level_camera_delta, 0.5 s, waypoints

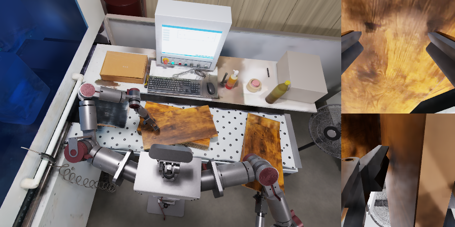R 640 1255 156, 32 4 95, 2 -100 3, 23. L -82 1217 541, 31 95 7, -45 8 89, 66. Camera 1379, 2 89 46, 100 -2 0

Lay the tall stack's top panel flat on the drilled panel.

R503500501500500500477 L385493547531520549502
